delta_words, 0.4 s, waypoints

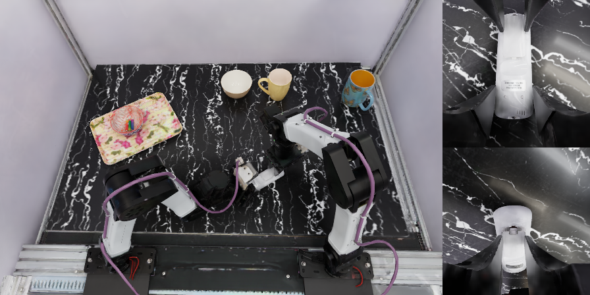R 141 913 444, 15 99 5, 50 -3 -86, 26. L 63 934 398, 81 35 47, 51 0 -86, 46. Camera 952, -3 87 50, 100 4 0

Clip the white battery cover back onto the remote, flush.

R up 2 tipaway 0 open 13 L left 1 down 2 near 2 tipnear 1 tipleft 1 close 17
